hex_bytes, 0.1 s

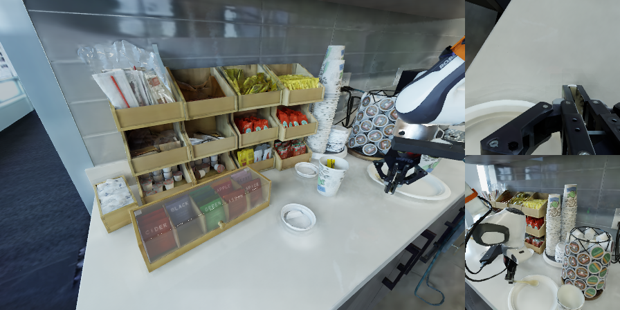R 494 386 470, -8 98 -15, -89 -1 45, 10. Camera 418, -1 47 88, 100 2 0

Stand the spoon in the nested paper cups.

8008008008077FE803FFF
